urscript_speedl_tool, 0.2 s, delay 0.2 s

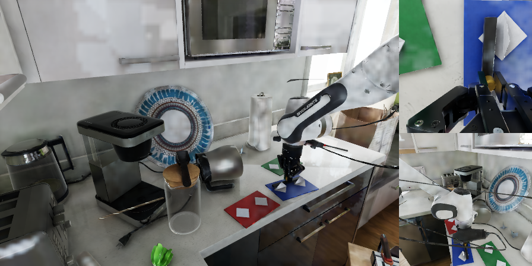R 357 544 796, 0 100 0, 36 -1 -93, 16. Camera 576, -1 38 92, 100 3 0

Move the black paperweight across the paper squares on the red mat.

speedl(in_tool([-0.019, -0.012, -0.119, 0.00, 0.00, 0.00]), a=5)
rq_move(255)
